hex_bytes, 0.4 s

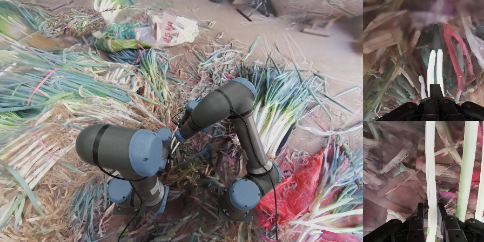R 16 1182 710, -14 99 7, -90 -15 42, 20. L -118 1089 456, -9 100 4, -89 -10 44, 1. Camera 1244, -1 83 55, 100 1 0

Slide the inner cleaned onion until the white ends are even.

80B7F981280F7F77FFC73800800800800800800FFF
